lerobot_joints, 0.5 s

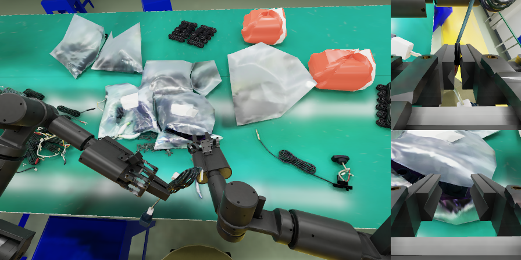R joints -32 96 6 -74 -1 68 76, 593 -5 69, 84 21 -50, 24 -97 0, 33. L joints -131 -84 119 -75 -93 96 29, 379 79 183, -41 -83 -38, -77 9 63, 6. Camera 297 -23 635, 50 6 -86, 4 -100 -4
{"right_j1.pos": -32.3, "right_j2.pos": 95.7, "right_j3.pos": 6.5, "right_j4.pos": -74.5, "right_j5.pos": -0.7, "right_j6.pos": 68.0, "right_j7.pos": 76.4, "right_grip.pos": 43, "left_j1.pos": -130.8, "left_j2.pos": -83.6, "left_j3.pos": 118.9, "left_j4.pos": -75.3, "left_j5.pos": -92.7, "left_j6.pos": 95.9, "left_j7.pos": 29.2, "left_grip.pos": 8}

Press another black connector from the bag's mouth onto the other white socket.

{"right_j1.pos": -32.3, "right_j2.pos": 95.7, "right_j3.pos": 6.5, "right_j4.pos": -74.5, "right_j5.pos": -0.7, "right_j6.pos": 68.0, "right_j7.pos": 76.4, "right_grip.pos": 45, "left_j1.pos": -126.4, "left_j2.pos": -80.7, "left_j3.pos": 116.3, "left_j4.pos": -80.6, "left_j5.pos": -95.1, "left_j6.pos": 93.6, "left_j7.pos": 6.7, "left_grip.pos": 0}
